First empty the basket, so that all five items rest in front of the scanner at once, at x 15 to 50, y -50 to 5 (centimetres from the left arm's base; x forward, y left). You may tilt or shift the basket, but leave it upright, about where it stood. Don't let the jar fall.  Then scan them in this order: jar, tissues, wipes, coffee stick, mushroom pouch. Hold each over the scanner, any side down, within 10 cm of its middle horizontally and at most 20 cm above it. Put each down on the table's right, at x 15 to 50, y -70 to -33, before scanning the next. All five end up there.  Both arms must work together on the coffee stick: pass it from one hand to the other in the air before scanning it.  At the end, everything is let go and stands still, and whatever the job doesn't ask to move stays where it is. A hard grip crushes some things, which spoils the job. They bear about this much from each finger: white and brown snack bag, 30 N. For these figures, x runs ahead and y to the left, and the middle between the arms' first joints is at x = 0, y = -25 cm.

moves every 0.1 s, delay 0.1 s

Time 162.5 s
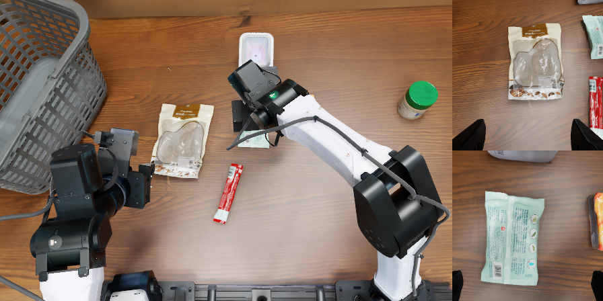C570 R511704347499592539600500503097 L450671306510576565599500484059

R490504498
R489505497
R489504497
R489504497
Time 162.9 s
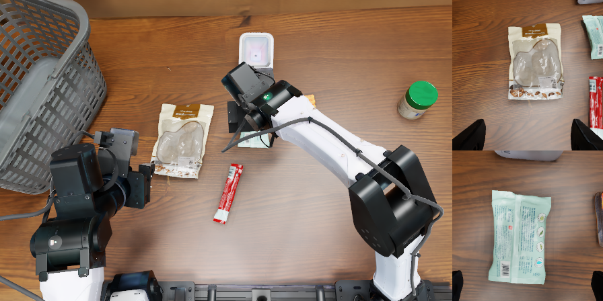C570 R508705346499592539600500502097 L450671306510576565599500484059

R493504498
R496504499
R498504499
R498504499
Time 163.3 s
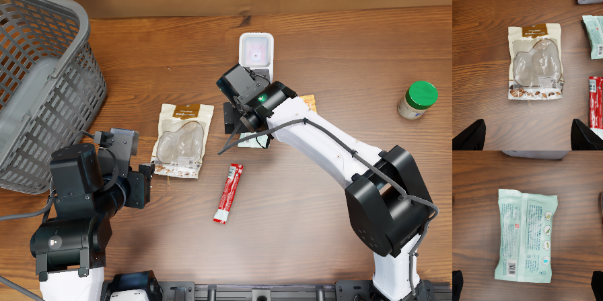C570 R507705346499592539600500502097 L450671306510576565599500484059

R498504499
R498503499
R498501500
hold
